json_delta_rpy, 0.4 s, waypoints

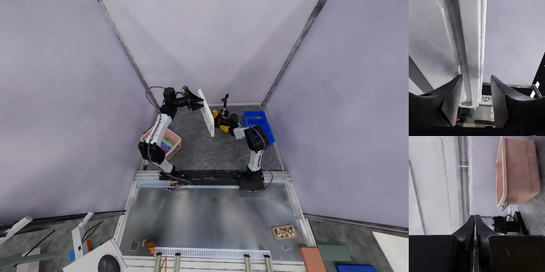R 364 11 228, 21 98 7, -4 8 -100, 3. L 362 55 441, 31 -95 -6, 1 -6 100, 41. Camera -164 12 955, 49 4 -87, 1 -100 -4

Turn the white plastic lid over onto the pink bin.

{"right": {"grip": 0.00}, "left": {"position": {"x": 4.4, "y": -8.7, "z": -2.5}, "rotation": {"roll": 0.1, "pitch": 0.3, "yaw": 0.0}, "grip": 0.33}}
